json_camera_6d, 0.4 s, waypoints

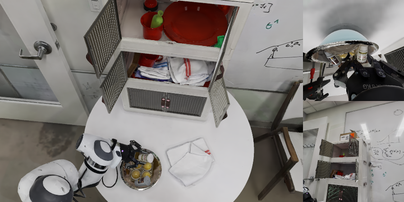R -35 277 1259, 77 34 53, 18 -93 33, 44. Camera 1315, 0 -50 -87
{"arm": {"position": [-0.035, 0.277, 1.259], "rotation": [-0.608, 0.160, 0.777, 0.180, -0.926, 0.332], "gripper": 0.044}}

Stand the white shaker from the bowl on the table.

{"arm": {"position": [-0.033, 0.276, 1.265], "rotation": [-0.611, 0.156, 0.776, 0.185, -0.925, 0.331], "gripper": 0.041}}
